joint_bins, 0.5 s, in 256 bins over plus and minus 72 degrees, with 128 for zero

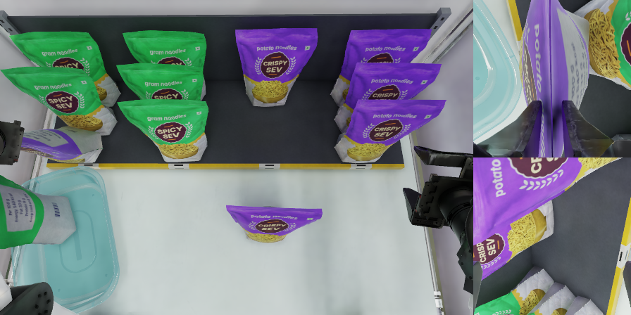R joints -11 77 91 -59 4 81, 352 -349 328, 69 -20 -69, -71 -2 -70, 85. L joints 9 111 136 -84 -31 -67, 401 436 325, 35 58 -73, 94 -18 30, 14. Camera 181 -22 902, 32 2 -95, 2 -100 -1

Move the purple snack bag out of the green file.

128 128 128 128 128 128 254 128 128 128 128 128 128 0
